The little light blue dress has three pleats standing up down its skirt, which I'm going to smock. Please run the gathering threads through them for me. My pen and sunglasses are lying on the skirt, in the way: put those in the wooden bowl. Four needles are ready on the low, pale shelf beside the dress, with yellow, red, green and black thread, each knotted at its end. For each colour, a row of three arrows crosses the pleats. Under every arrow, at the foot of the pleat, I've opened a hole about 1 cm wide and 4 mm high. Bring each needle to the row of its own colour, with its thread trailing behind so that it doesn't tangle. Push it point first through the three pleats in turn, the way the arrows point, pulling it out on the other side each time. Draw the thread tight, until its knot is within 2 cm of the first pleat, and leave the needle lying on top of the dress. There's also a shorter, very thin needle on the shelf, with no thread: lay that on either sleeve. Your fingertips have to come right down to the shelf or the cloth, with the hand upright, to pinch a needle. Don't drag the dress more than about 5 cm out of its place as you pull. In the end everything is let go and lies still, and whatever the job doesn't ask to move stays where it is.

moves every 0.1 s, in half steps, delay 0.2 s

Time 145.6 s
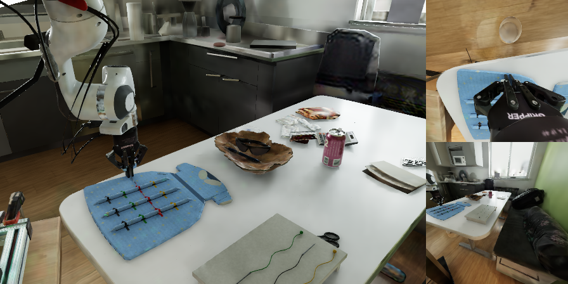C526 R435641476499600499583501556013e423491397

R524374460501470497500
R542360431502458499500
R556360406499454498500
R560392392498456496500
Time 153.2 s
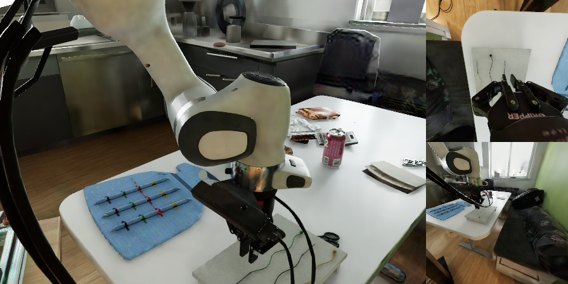C526 R519622368498600500432499573020e438476347

R512536500
R512528500
R513526502
R514526501497504495500
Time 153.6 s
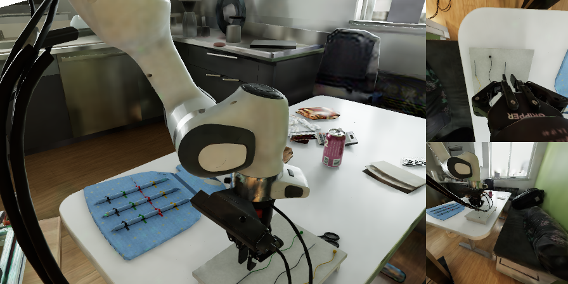C526 R519626368498600500431498573020e440478347

R514528501497504495500
R513530502
R513524502
R513520502
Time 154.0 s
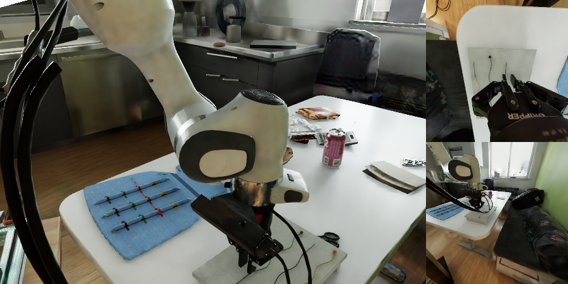C526 R519628368498600500432498573020e442479347

R512514500
R512510500
R512510500
R512510500
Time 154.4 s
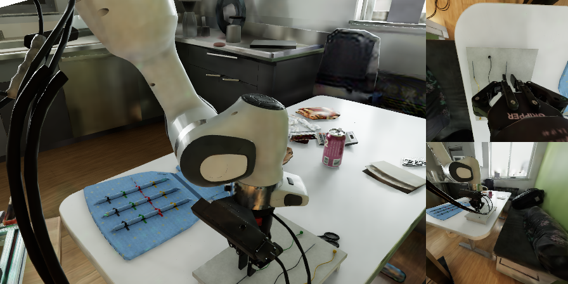C526 R519630368498600500432498573020e443480347

R508510502
R505508502
R503504501
hold
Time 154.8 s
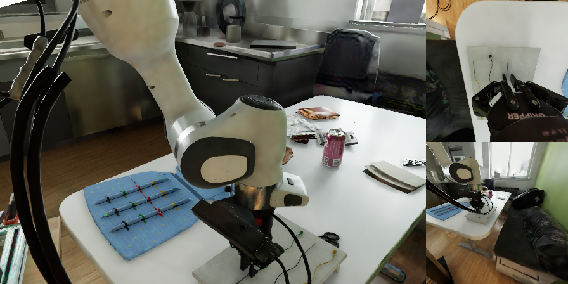C526 R520631368500600499432500574020e444481348

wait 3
R499502498
R499504498
R499506498
R499508498
R500508500
R500506500
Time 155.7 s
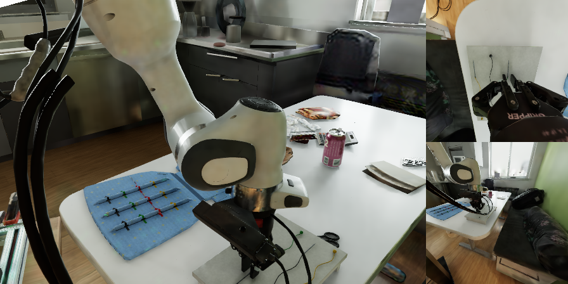C526 R520631368500600499433501574020e444481348

hold
hold
hold
hold
